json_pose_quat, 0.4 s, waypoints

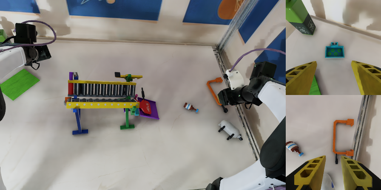R 376 -457 82, 46 -1 -89, 20 -97 12, 34. L 622 358 42, 64 29 -71, 41 -91 -1, 79. Camera -1 -2 699, 53 -14 -84, -8 -99 12
{"right": {"position": [0.376, -0.457, 0.082], "rotation": [0.035, 0.965, 0.113, 0.235], "gripper": 0.034}, "left": {"position": [0.622, 0.358, 0.042], "rotation": [0.081, -0.906, -0.190, -0.370], "gripper": 0.079}}

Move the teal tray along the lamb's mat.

{"right": {"position": [0.385, -0.463, 0.053], "rotation": [0.005, 0.964, 0.104, 0.243], "gripper": 0.035}, "left": {"gripper": 0.080}}
